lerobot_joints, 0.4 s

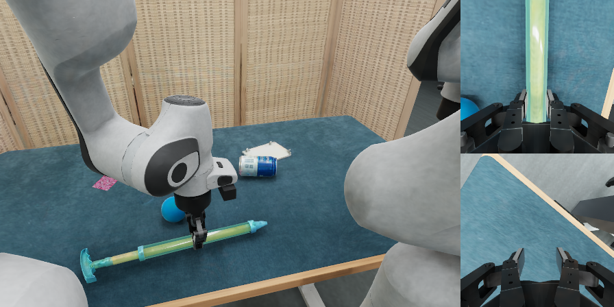R joints -33 -22 -17 -158 -10 137 55, 242 -532 183, -1 0 -100, -62 78 0, 42. L joints -16 7 -20 -159 10 165 -4, 299 15 39, 0 1 -100, -100 -6 0, 24. Camera -147 54 543, 82 -22 -53, -26 -97 0
{"right_j1.pos": -33.0, "right_j2.pos": -21.6, "right_j3.pos": -17.2, "right_j4.pos": -158.3, "right_j5.pos": -10.1, "right_j6.pos": 137.0, "right_j7.pos": 55.1, "right_grip.pos": 49, "left_j1.pos": -16.2, "left_j2.pos": 7.3, "left_j3.pos": -19.7, "left_j4.pos": -158.6, "left_j5.pos": 10.3, "left_j6.pos": 164.7, "left_j7.pos": -4.3, "left_grip.pos": 28}

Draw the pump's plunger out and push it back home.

{"right_j1.pos": -33.0, "right_j2.pos": -21.6, "right_j3.pos": -17.2, "right_j4.pos": -158.3, "right_j5.pos": -9.9, "right_j6.pos": 137.0, "right_j7.pos": 55.1, "right_grip.pos": 50, "left_j1.pos": -17.9, "left_j2.pos": 9.9, "left_j3.pos": -18.1, "left_j4.pos": -157.6, "left_j5.pos": 13.3, "left_j6.pos": 166.7, "left_j7.pos": -8.1, "left_grip.pos": 52}
